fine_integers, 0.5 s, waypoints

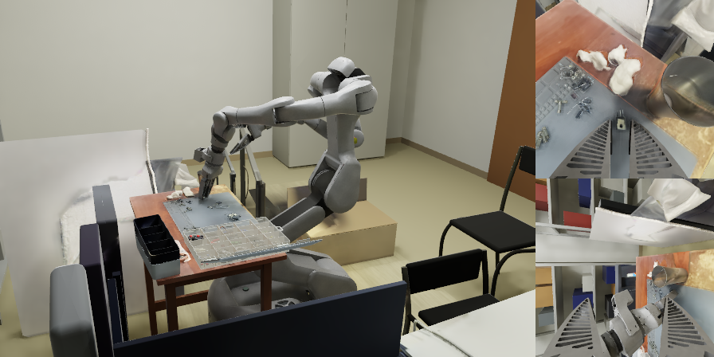R 431 -244 241, 93 1 -38, -38 -3 -93, 119. L 557 -187 14, 22 -26 -94, -75 -66 0, 29. Camera 949 1755 809, -32 -88 -34, -94 34 0
43078,-24356,24127,-15146,14621,-10067,11909,55675,-18688,1409,27015,-12114,4690,2867

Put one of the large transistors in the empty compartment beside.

43078,-24356,24127,-15146,14621,-10067,11909,55675,-18688,1409,27086,-12166,4768,770
